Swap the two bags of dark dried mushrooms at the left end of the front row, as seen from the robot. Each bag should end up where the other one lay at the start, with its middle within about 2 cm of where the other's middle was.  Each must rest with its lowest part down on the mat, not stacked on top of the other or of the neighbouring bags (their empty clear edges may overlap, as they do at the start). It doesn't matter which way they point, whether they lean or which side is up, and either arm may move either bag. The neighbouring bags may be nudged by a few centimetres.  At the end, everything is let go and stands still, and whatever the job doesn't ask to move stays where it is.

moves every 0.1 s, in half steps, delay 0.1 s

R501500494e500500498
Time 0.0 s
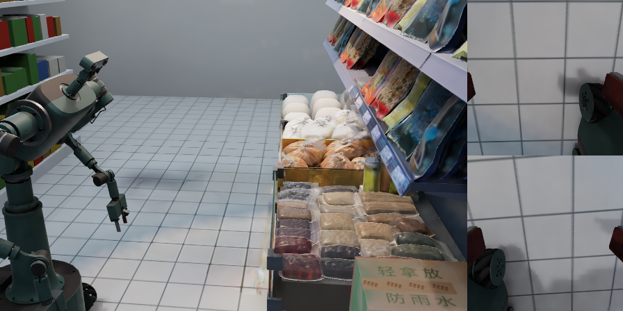C520 R341802603510599497483499401086e272691608 L356799806515599497488499401086e288683822

R508496483497502496500e499498492 L508498499
R514492460495506493500e497496478 L508498499
R517488435493508491500e497494466 L506498497
R523480412488510490500e496490456 L504500499
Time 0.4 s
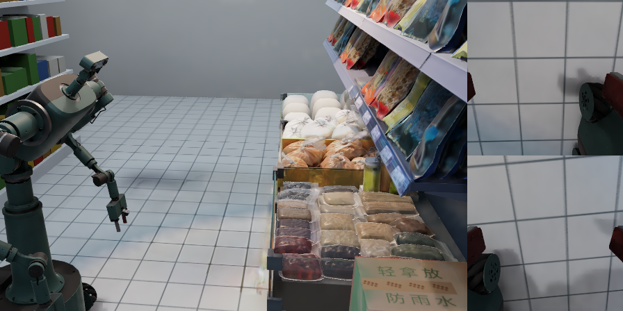C520 R342801596512599493480496402086e271691604 L356799806515599497488499401086e288683822

R529470393486512486500e496486446
R536460375485514482500e493480436
R543448364485514478500e496474428
R549432351482512476500e496466418
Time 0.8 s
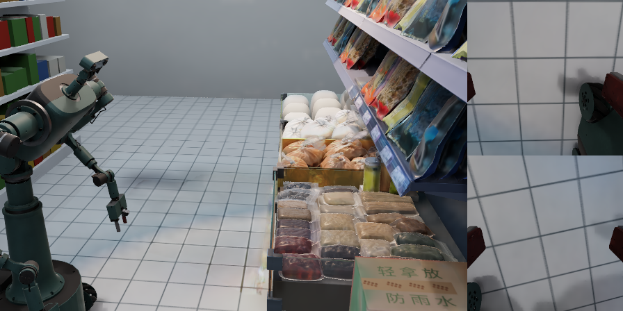C520 R348796574521596483471489405086e270688594 L356799806515599497488499401086e288683822

R558416346482510474500e497458413
R567398347485510470500e501450411
R573378348485508468500e503438407
R582360357485504466500e507428406
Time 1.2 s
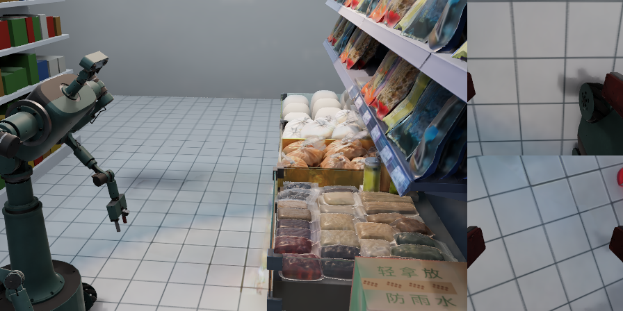C520 R362774537540586467458485411086e270677572 L356799806515599497488499401086e288683822

R589344374489500465500e511420409
R593328387491496465500e515408411
R598316409495494464500e520398416
R602308437497488468500e525388424
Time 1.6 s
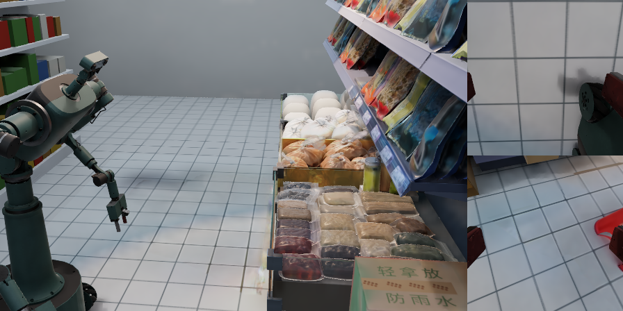C520 R382739510561569461454491412086e273658553 L356799806515599497488499401086e288683822

R602306467500484470500e531380433
R600304491502480473500e534372442
R596312522505476479500e540368456
R592318549508474485500e546362467
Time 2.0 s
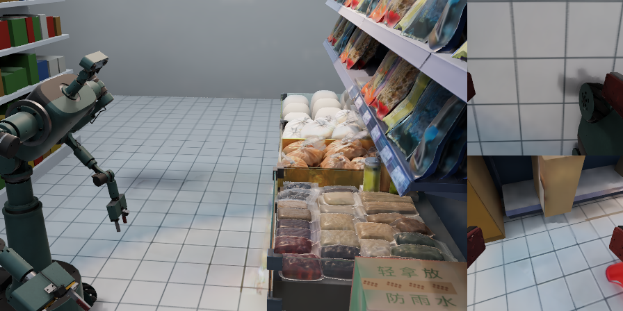C520 R404697504579554471464502407086e280632539 L356799806515599497488499401086e288683822

R582334577509472491500e548362483
R573348596510470497500e550360497
R559370615511470504500e554362510
R545392627512474510500e556364524
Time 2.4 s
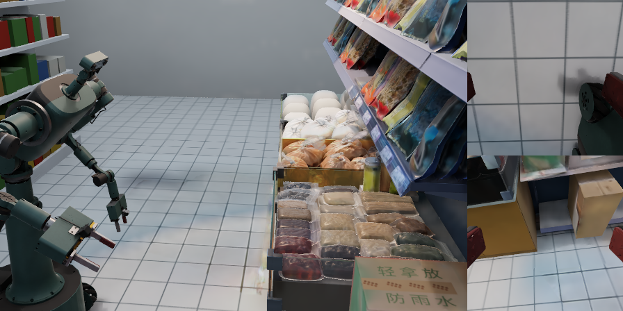C520 R421662522586551493485512402086e290602536 L356799806515599497488499401086e288683822

R532410637511474517500e554372539
R519432641507476523500e556380548
R504450639506480527500e553386561
R490468635505484532500e551396569
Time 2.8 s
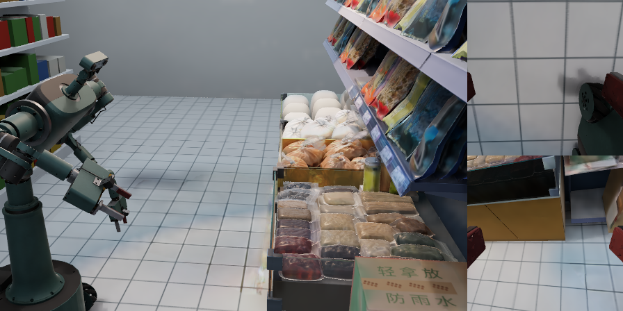C520 R427643552577562512500520402086e302574545 L356799806515599497488499401086e288683822

R478484627501488534500e550406578
R467498616499490535500e546418582
R459506605495494535500e543426585
R451514592493498535500e539438585
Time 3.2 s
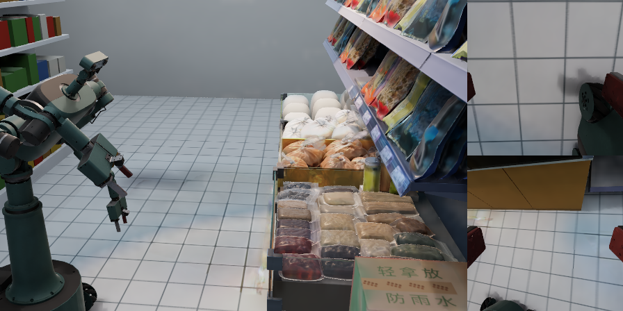C520 R423640575560578519502522402086e312556560 L356799806515599497488499401086e288683822

R447518579491500534500e535448586
R447522566491504532500e532458582
R447522554488506530500e530466579
R448520544488506528500e525474573
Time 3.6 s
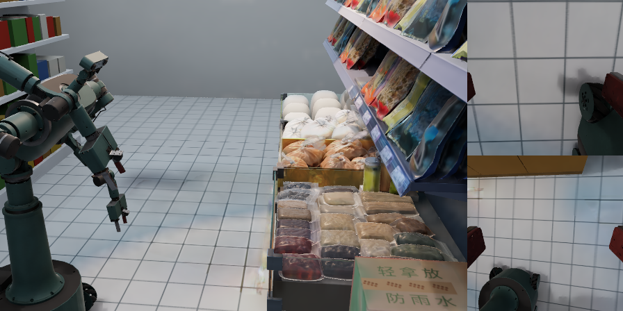C520 R411644595536593512494515401086e320543580 L356799806515599497488499401086e288683822

R453518535487506524500e520480566
R457516526489506520500e516486556
R463514522490506516500e511490547
R470512515492504513500e509492537
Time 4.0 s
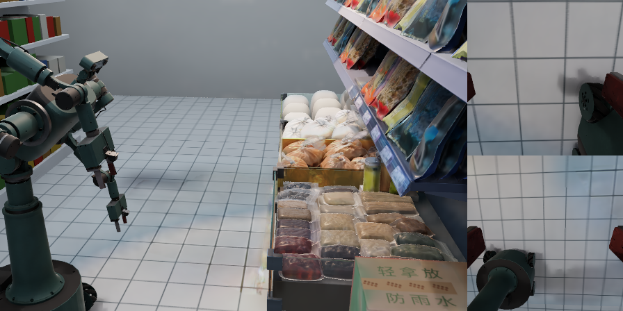C520 R401648602520598502487505401086e324539594 L356799806515599497488499401086e288683822

R479508509495502509500e506496525
R489504506497502505500e502498514
R494500501e501500504
hold
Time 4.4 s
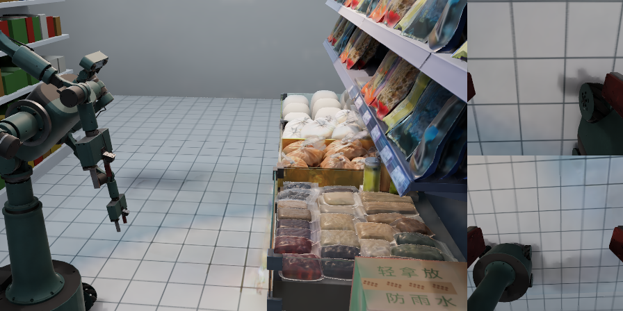C520 R397650604514599498485500401086e326538600 L356799806515599497488499401086e288683823

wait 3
L500500502e500500502
L504500514e503500510
L507500531502498502500e509500521
L511498547504496501500e515500534
L519498560504494501500e521500543
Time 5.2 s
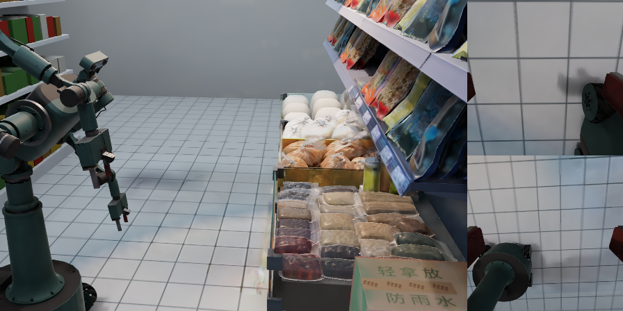C520 R397650604514599498485500401086e326538600 L357799810514599498489499401086e290683826

L525496575505494503500e526500553
L535490586504492501500e533496562
L544484595504492501500e538492569
L556476603506492501500e545490574
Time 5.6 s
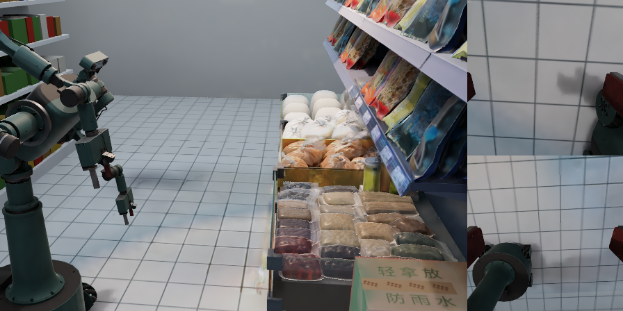C520 R397650604514599498485500401086e326538600 L363798827513599502495502400086e296683838

L569466611506488499500e554484579
L579456612506488497500e561476582
L591442612506488497500e567470585
L605428608505488495500e575462582
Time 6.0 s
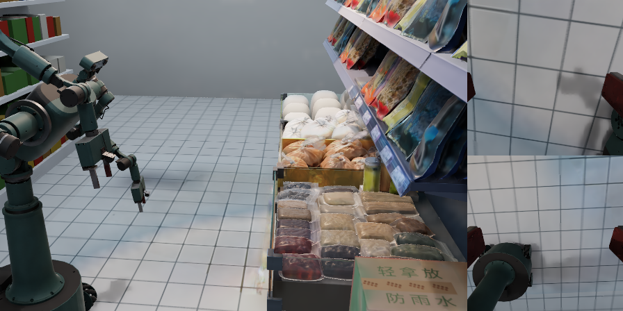C520 R397650604514599498485500401086e326538600 L375792848513599506503506400086e305680852

L618414602505488491500e581452581
L626400591503488492500e586444576
L635384579503488490500e594434573
L641368562500490488500e594424565
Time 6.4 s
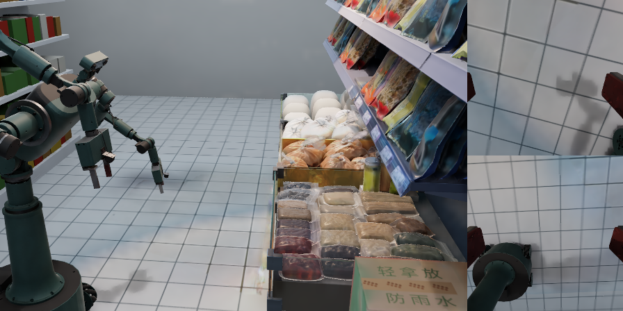C520 R397650604514599498485500401086e326538600 L403770872517598511515509401086e325668871

L644354544498492488500e599414556
L645342521498492486500e600404546
L639330498496496486500e596396536
L632322477496500486500e595388525
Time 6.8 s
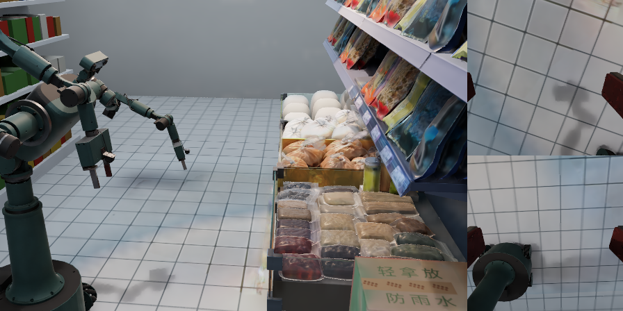C520 R397650604514599498485500401086e326538600 L430743880525596511522506403086e343652882

L622318452494500487500e591382511
L607316430492504489500e585378498
L590318410492506489500e577378487
L571326391493508493500e569378476
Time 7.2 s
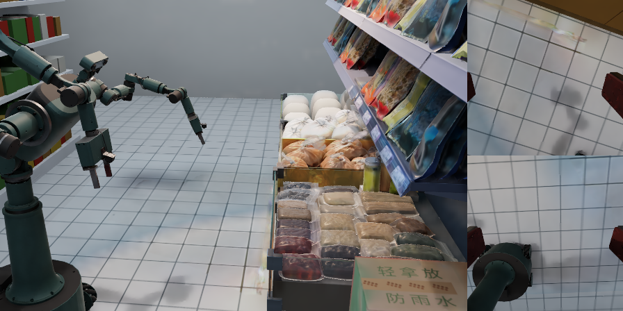C520 R397650604514599498486500401086e326538600 L459699868535594505522497402086e364624884

L551334375493512495500e562374465
L528344362493512497500e552376454
L511354357496514499500e543382445
L489372354496516503500e533388439
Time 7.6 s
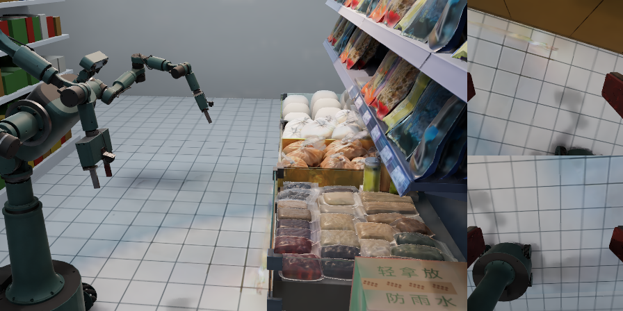C520 R397650604514599498486500401086e326538600 L468665840538593497514491401086e376598877

L470390353497516505500e522394432
L457408357501516506500e516402429
L444426363503516508500e511410424
L433442372503514510500e503418425
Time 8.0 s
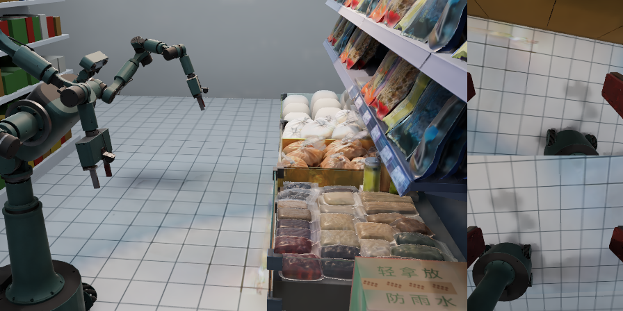C520 R397650604514599498486500401086e326538600 L461642808533594491503489401086e381576862

L426456383505514509500e499428425
L424468396508514511500e495436426
L422480410508510511500e492446430
L424488422508510511500e490454435
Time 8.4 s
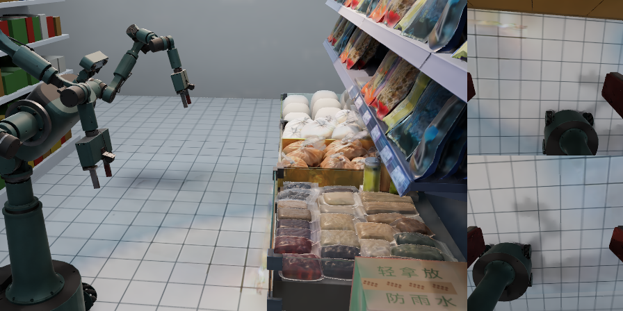C520 R397650604514599498485500401086e326538600 L447634786525596491494492400086e382562848

L430494435508510511500e490462443
L438498448507506509500e490468449
L448502459507504507500e489474455
L457502470505504507500e493482465
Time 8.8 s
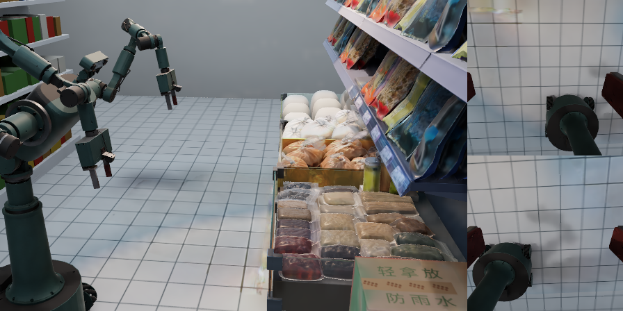C520 R397650604514599498485500401086e326538600 L431632770517598495488497401086e380553835

L469502478505504505500e495488477
L482502488e498494486
L493500497e497498496
hold
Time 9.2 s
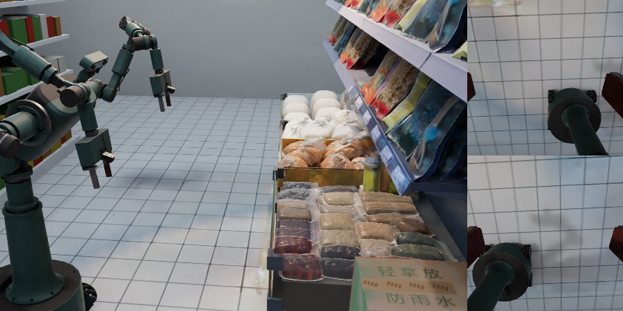C520 R397650604514599498485500401086e326538600 L425632766514599498486500401086e379551830

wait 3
B505501501
B510501501
B515501500
B518502500
B519502500
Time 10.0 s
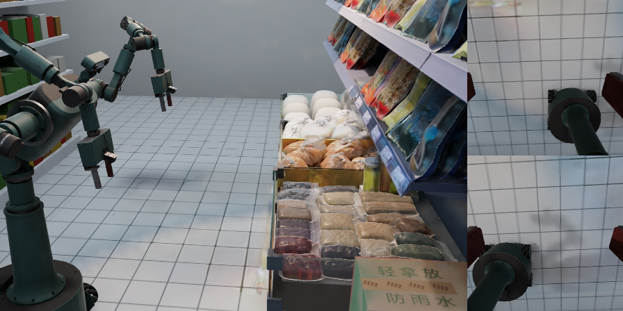C520 R398650604514599498485500401086e327538599 L427632766514599498486500401086e380551830

B519502500
B518502500
B518502500
B518502500
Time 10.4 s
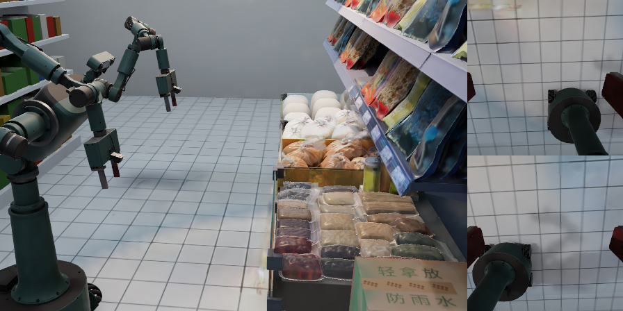C520 R404650603514599498485500401086e333538599 L432632766514599498486500401086e386551829

B519502500
B519502500
B519502500
B519502500
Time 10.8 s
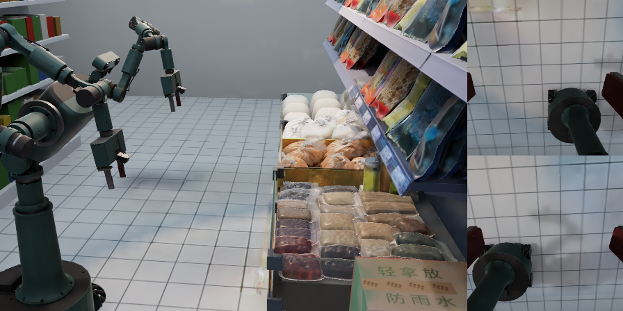C520 R409650603514599498485500401086e338538599 L437632765514599498486500401086e391551829

B519502500
B519502500
B519502500
B518502500
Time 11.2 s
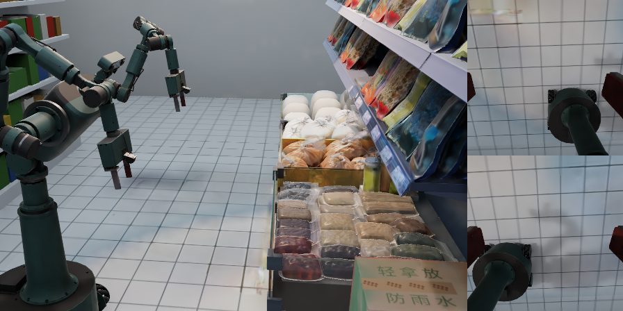C520 R414650603514599498485500401086e343538598 L443632765514599498486500401086e396551829

B518502500
B518502500
B519502500
B519502500
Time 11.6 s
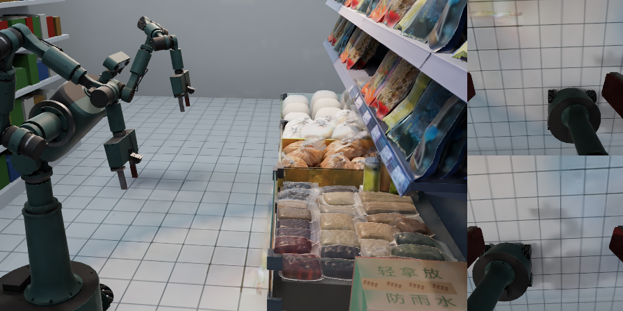C520 R419650602514599498485500401086e348538598 L447632765514599498486500401086e401551828

B519502500
B519502500
B518502500
B518502500
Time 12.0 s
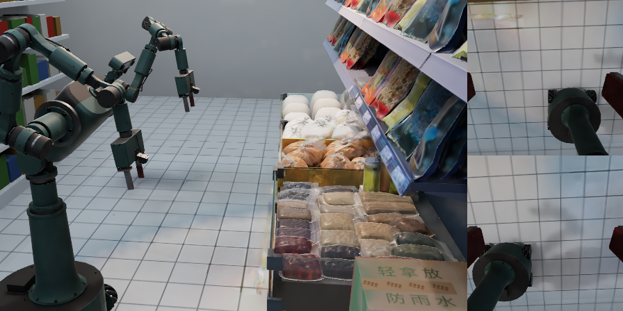C520 R424650602514599498485500401086e353538598 L452632764514599498486500401086e406551828

B518502500
B519502500
B519502500
B519502500
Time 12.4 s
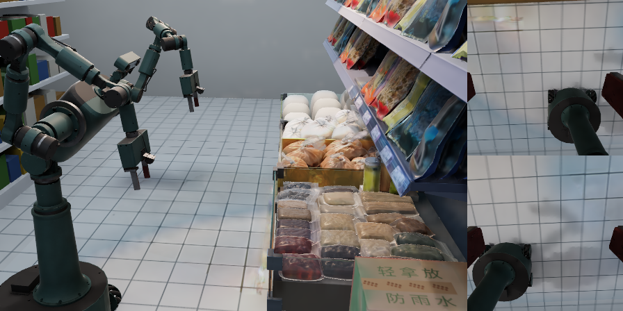C520 R429650602514599498485500401086e358538597 L457632764514599498486500401086e410551828

B519502500
B519502500
B519502500
B519502500
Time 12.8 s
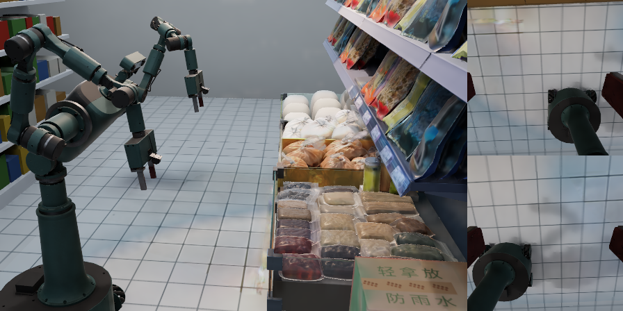C520 R434650601514599498485500401086e363538597 L462632764514599498486500401086e416551827

B519502500
B518502500
B518502500
B518502500
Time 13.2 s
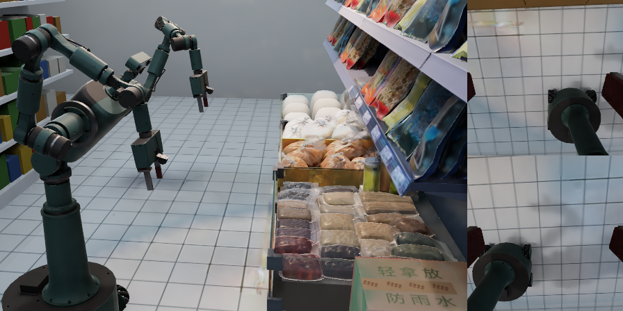C520 R439650601514599498485500401086e367538597 L467632763514599498486500401086e420551827

B519502500
B519502500
B519502500
B519502500
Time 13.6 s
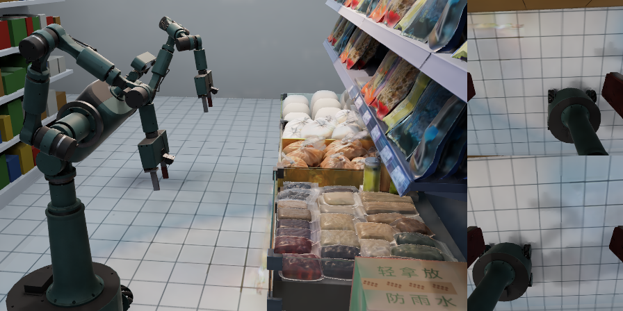C520 R444650601514599498485500401086e373538596 L472632763514599498486500401086e426551827

B519501500
B518501500
B518502500
B518502500
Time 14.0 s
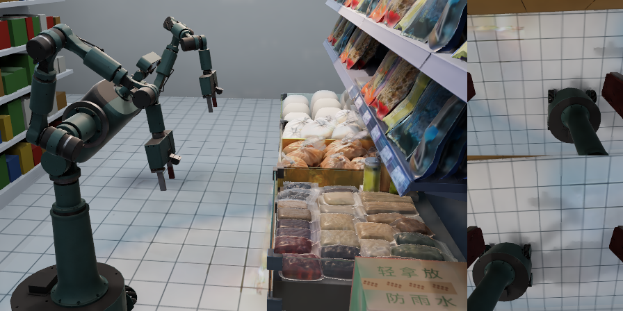C520 R449650600514599498485500401086e378538596 L477632762514599498486500401086e431551826

B519502500
B519502500
B519502500
B519502500
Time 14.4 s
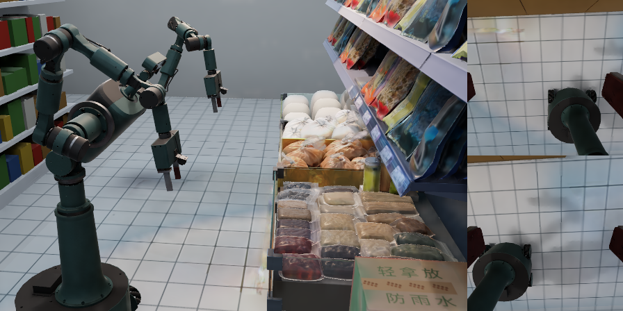C520 R454650600514599498485500401086e383538595 L482632762514599498486500401086e435551826

B519502500
B519502500
B519502500
B518502500
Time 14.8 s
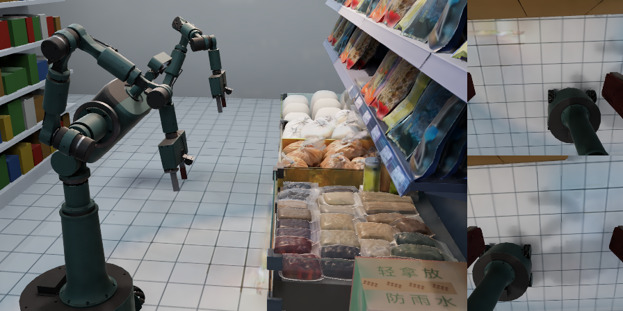C520 R459650599514599498485500401086e387538595 L487632762514599498486500401086e440551825

B518502500
B518502500
B519502500
B519502500
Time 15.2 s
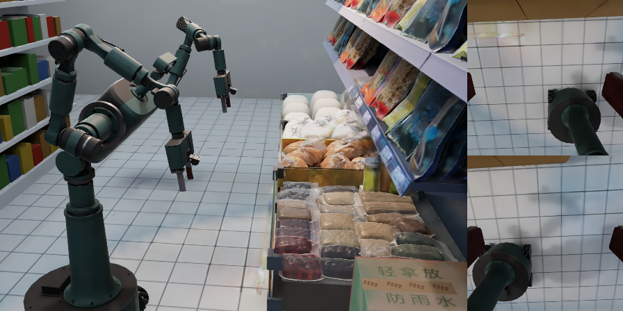C520 R464650599514599498485500401086e393538595 L492632761514599498486500401086e445551825

B519502500
B519502500
B519502500
B519502500
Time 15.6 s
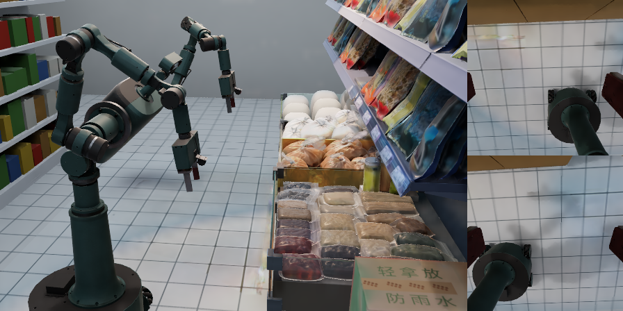C520 R469650599514599498485500401086e398538594 L497632761514599498486500401086e451551825

B519502500
B518502500
B518502500
B518502500
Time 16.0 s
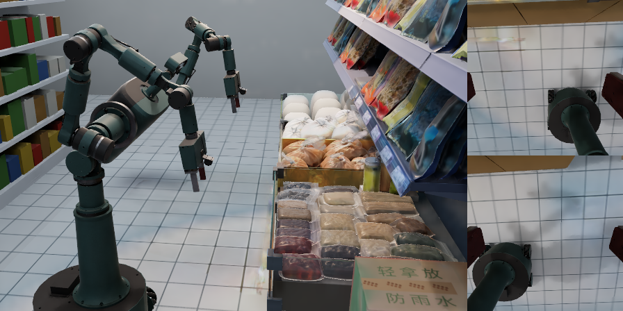C520 R474650598514599498485500401086e402538594 L502632761514599498486500401086e455551824

B519502500
B519502500
B519502500
B519502500
